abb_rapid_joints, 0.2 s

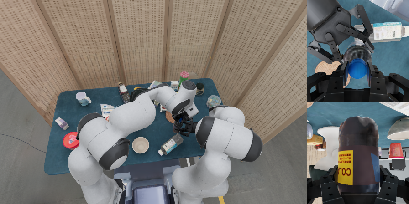R joints -6 2 -19 -156 75 105 -22, 381 -195 174, 29 90 -34, -95 31 1, 54. L joints -57 8 9 -113 -2 121 53, 381 -196 269, 0 0 -100, -56 83 0, 27. Camera -159 -26 1237, 57 0 -82, 1 -100 1
T_ROB_R: MoveAbsJ [-6.2,2.1,-19.2,-155.7,75.4,104.8,-22.0], vmax, fine, tool0;
T_ROB_R: g_MoveTo 54.2;
T_ROB_L: MoveAbsJ [-57.4,8.3,8.6,-112.8,-1.9,120.9,52.7], vmax, fine, tool0;
T_ROB_L: g_MoveTo 27.4;

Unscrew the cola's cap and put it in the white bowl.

T_ROB_R: MoveAbsJ [-6.2,2.2,-19.1,-155.7,75.5,104.8,-22.0], vmax, fine, tool0;
T_ROB_R: g_MoveTo 14.6;
T_ROB_L: MoveAbsJ [-59.8,8.5,11.1,-112.5,-2.1,120.5,20.7], vmax, fine, tool0;
T_ROB_L: g_MoveTo 0.1;
